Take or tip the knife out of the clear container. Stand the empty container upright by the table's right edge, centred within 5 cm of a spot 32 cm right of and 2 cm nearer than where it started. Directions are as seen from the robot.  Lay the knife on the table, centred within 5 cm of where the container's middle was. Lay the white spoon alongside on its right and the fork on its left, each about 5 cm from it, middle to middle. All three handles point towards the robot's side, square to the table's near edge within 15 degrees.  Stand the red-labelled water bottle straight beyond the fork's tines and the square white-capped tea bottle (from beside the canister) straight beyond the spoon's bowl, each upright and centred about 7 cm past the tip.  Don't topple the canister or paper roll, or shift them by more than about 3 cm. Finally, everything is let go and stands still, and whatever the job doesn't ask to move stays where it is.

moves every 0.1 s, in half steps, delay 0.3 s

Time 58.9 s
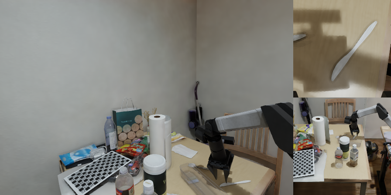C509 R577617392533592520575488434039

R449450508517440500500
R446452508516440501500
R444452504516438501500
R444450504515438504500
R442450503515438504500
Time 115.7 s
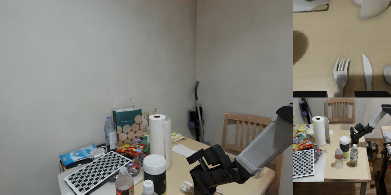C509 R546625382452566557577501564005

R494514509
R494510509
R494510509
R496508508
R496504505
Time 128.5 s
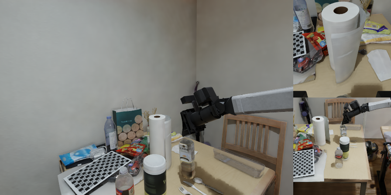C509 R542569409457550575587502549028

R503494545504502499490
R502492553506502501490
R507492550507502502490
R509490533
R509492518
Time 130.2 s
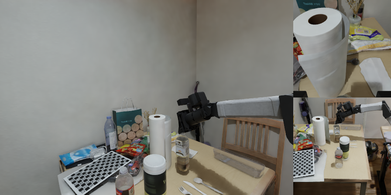C509 R542575427461548578590502544028

R502496506
R501498504
hold
hold
hold
hold
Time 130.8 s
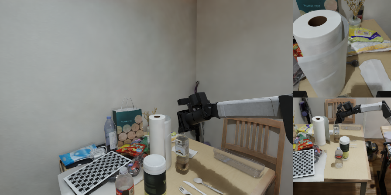C509 R542574428460547579590502544028

R498510501503500500490
R498520504504500502490
R498518504
R498510501
R498502504
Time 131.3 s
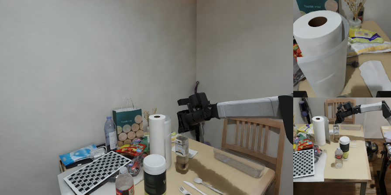C509 R542575429460546579589501545028

R498504504
R498506501503500500490
R500502500500500500490
R500502500
R500506500
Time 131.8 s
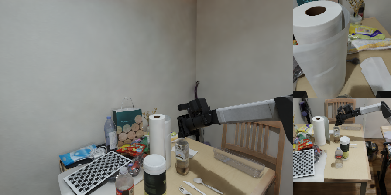C509 R542581428460546579589501545028

R500506500
hold
R500504497
R500504497
R502504496
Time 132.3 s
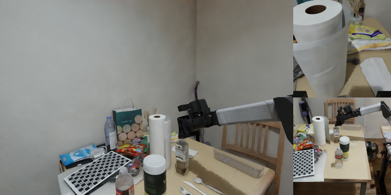C509 R542581428460545579589501545028

R502504496
R500504497
R502504496
R502504496
R502504496
R502504496
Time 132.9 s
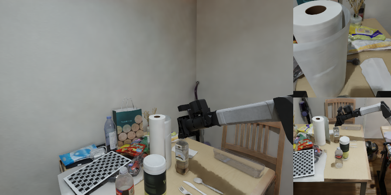C509 R542581429459545580589501545028

R502504496
R502504496
R502504496497502500529
R502504496497502500529
R502504496497502500528
R500500497499500498507
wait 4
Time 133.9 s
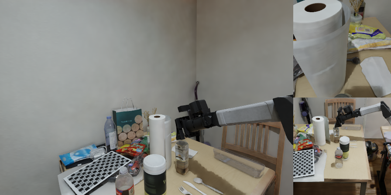C509 R542582428460546579589501545057

R510480480497500500500
R521464457496500498500
R534438438496502498500
R542408426499504498500
R523390423507510502500
R503394420510514503500
R477430422507516502500
R450466423502514503500
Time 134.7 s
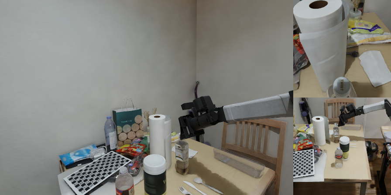C509 R547576420461549578590501544057

R448492429498514501500
R454502435498516501500
R459492438501518502500
R462480439504518502500
R458470437507516502500
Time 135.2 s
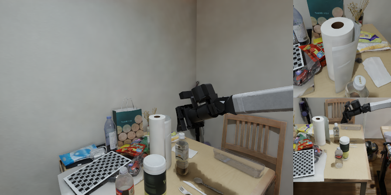C509 R538563406463543582591500541057

R457472435508516504500
R460478435505516504500
R460486435505516504500
R458490437505516504500
R459492438505516504500
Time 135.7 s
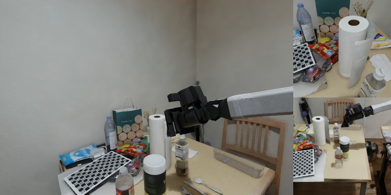C509 R525562393467541585593499537057

R458498439504516502500
R454504442504516502500
R451508444504516502500
R445514449504516502500
R442522448503514500500
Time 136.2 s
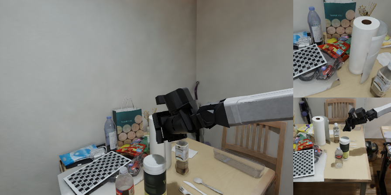C509 R514561379469537588594499533057

R442526448503514500500
R463520467503512500500
R462522469503512500500
R459524465503512500500
R445528456504512502500
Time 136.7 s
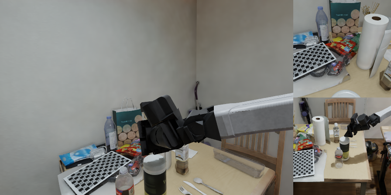C509 R502563366472535589595499530057

R458526464503510500500
R459530461502508499500
R463526467502508499500
R461524471503508500500
R467526475503508500500
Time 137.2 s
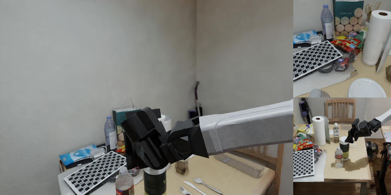C509 R493567357474533591596499527057

R476522481
R478520484
R479516488502502499500
R477514489
R478514487
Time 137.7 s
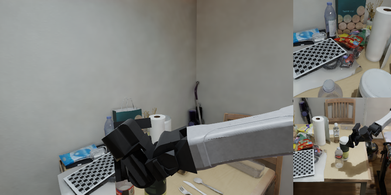C509 R487571352476533591597499526057

R476516485
R476516485500500500500
R478518487
R481516491
R485514494
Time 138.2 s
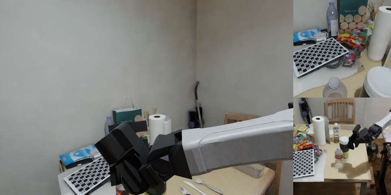C509 R484572350476532592597499526057

R489512496
R490512497
R490510497
R490510497
R492510496
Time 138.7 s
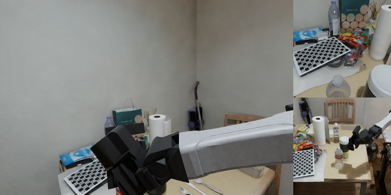C509 R483573349475532591596499526057

R496508495
R499504498
hold
hold
hold
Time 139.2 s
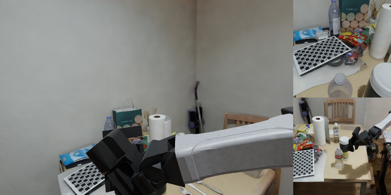C509 R482574348476532591597498526057

hold
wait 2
R491504522500498500500
R481506541500496500500
R473512555
R473516567
